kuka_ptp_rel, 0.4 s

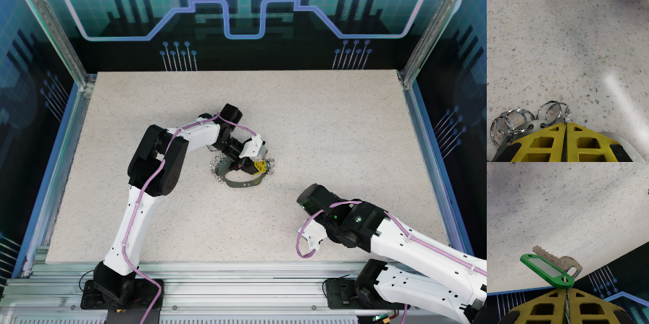R joints 50 53 35 -47 35 -96, 205 -216 128, 66 -11 -75, 54 77 35, 3. L joints -29 142 103 -39 57 74, 358 -54 21, -32 -78 -55, -93 37 2, 2. Camera -159 -2 953, 50 1 -86, 0 -100 -1

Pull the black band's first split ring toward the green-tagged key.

R: GRIP(0.0)
L: PTP_REL {A1 0.70, A2 5.69, A3 8.69, A4 -9.72, A5 4.56, A6 8.84}
L: GRIP(0.0)
